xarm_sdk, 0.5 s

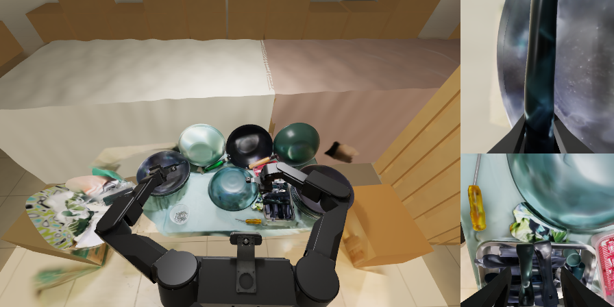R 482 -115 162, 1 12 -99, 100 3 1, 47. L 596 474 161, 74 20 -64, -56 -34 -75, 21. Camera -107 37 1171, 64 2 -77, 2 -100 -1
right.set_servo_cartesian([481.6, -115.2, 162.3, 179.3, -6.8, 91.9])
right.set_gripper_position(403)
left.set_servo_cartesian([596.1, 474.4, 160.6, -130.6, -7.7, -68.0])
left.set_gripper_position(179)

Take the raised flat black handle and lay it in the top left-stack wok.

right.set_servo_cartesian([463.5, -169.6, 122.0, 179.9, -0.5, 90.9])
right.set_gripper_position(404)
left.set_servo_cartesian([625.1, 534.9, 125.0, -134.5, -11.3, -60.1])
left.set_gripper_position(0)
